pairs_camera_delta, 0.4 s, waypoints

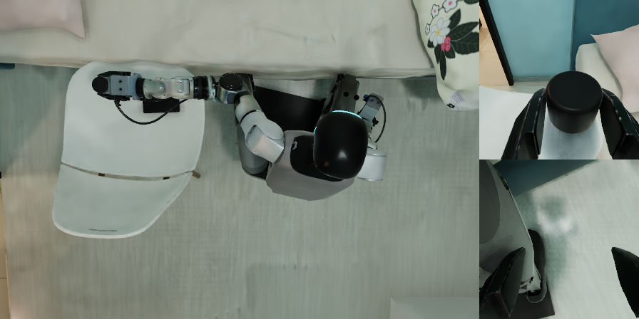R 446 -180 1616, 21 -51 83, 90 43 4, 78. L -379 -204 1201, -99 -8 14, 6 -99 -14, 43. Camera 1898, -1 14 -99

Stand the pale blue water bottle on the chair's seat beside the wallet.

R: position x=+0 y=+0 z=+0 | L: position x=+1 y=-1 z=+10 rotation rx=-0.1 ry=+0.5 rz=-0.4 grip=-43
